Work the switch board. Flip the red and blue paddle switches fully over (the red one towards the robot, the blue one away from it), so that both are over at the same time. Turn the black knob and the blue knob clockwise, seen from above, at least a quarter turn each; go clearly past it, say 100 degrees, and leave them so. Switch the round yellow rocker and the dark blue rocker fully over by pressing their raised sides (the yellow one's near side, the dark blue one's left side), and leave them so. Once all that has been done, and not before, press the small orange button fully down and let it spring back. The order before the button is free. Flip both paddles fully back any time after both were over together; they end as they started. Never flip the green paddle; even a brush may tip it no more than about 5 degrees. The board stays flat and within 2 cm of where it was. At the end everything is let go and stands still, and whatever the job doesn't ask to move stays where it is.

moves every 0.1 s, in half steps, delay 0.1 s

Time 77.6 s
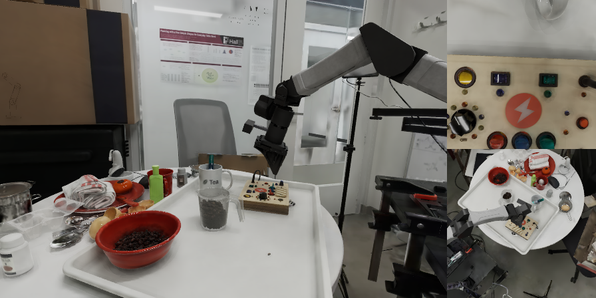C511 R543554428472595515521491597000

R527474588512478517500
R516486583509474524500
R508506568505472527500
R500532533499476517500
R494564504492476507500
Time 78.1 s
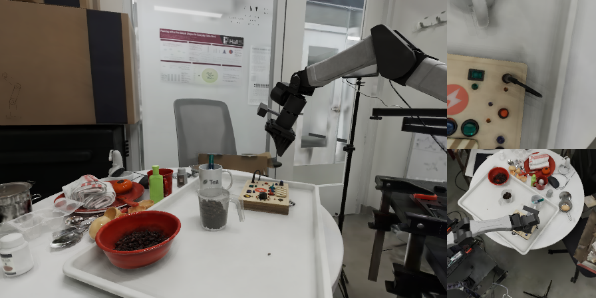C511 R551544447460589523516482597000

R486576491492476503500
R484570488493478501500
R485564484493484501500
R484554486493488501500
R486550487493490501500
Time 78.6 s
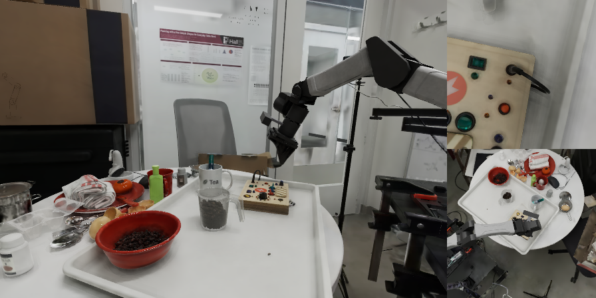C511 R553551448459589517508485598000

R486546487493492501500
R487548485493492501500
R488546483493492501500
R488546483493492501500
R489548481491494500500
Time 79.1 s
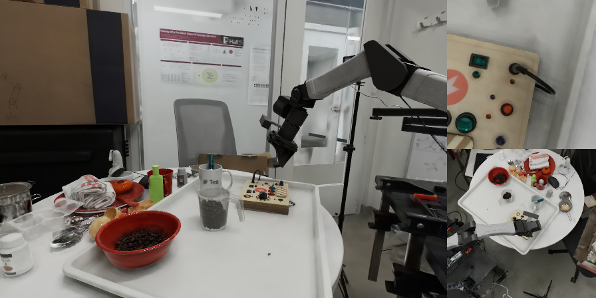C511 R552554447459590516507486599000

R489552481491494500500
R489548481491494500500
R488542483493494501500
R488534488495494502500
R486532487495494502500
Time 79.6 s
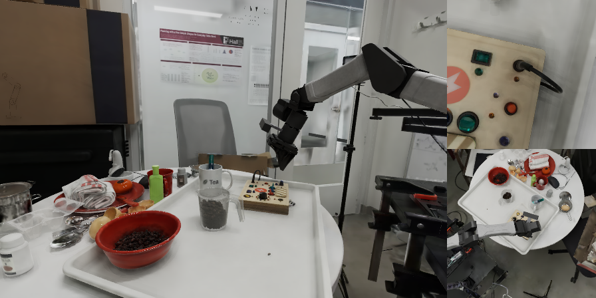C511 R553556447460590515507487599000

R486532487495494502500
R486532487495494502500
R492528489495494502500
R492518494
R492506498
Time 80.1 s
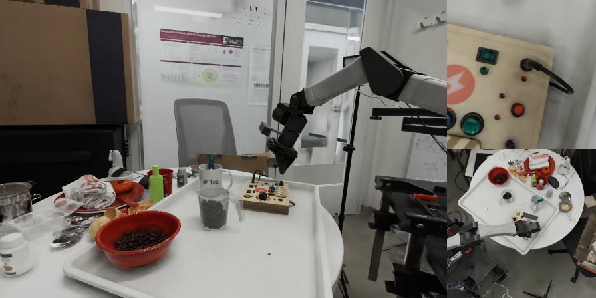C511 R553561445459591511505491599000

R492494503
R495492502
R496494503
R500496500
hold
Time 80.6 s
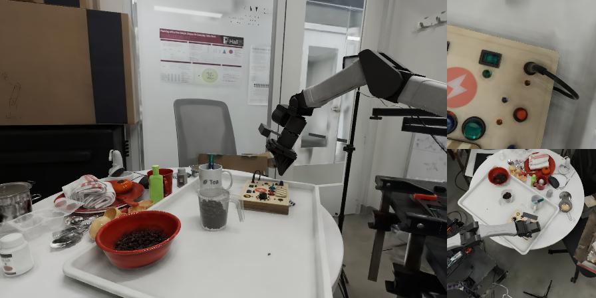C511 R552561445458590511504490599000

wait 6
R498500499501500498529
R497504496501500498529
R499514493499500497523
R502520492
R503522493
R506522492495502496500
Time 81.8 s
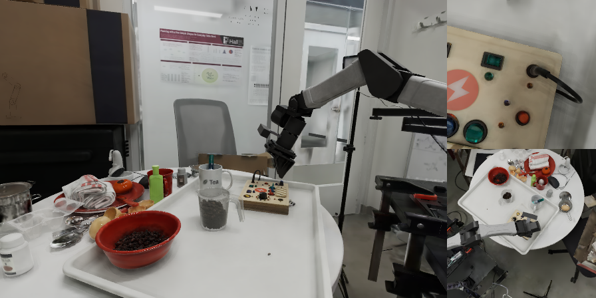C511 R551562444458590510504490599030

R506520496
R506522496
R507526494
R508530493495502496500
R509532491494502495500
R510532489494502495500
R509532491494502495500
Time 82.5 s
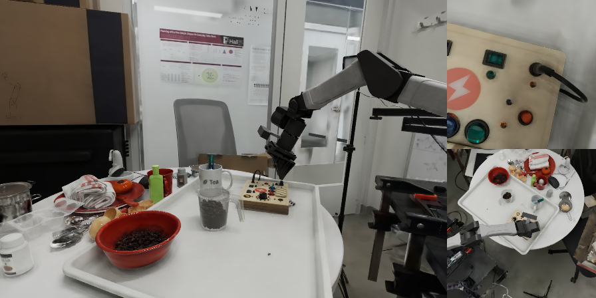C511 R551563444458590510504491599030

R509530491494502495500
R509530491494502495500
R509528491495502496500
R508522493495502496500
R504510495
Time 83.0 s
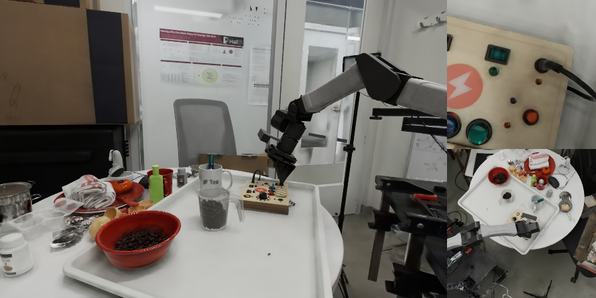C511 R552566443459591508504492600030

R504504497
hold
R502496501
R502496501
hold
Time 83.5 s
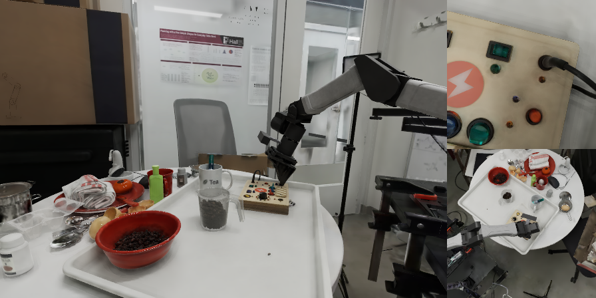C511 R552567443460591508504493600030

hold
hold
hold
hold
hold
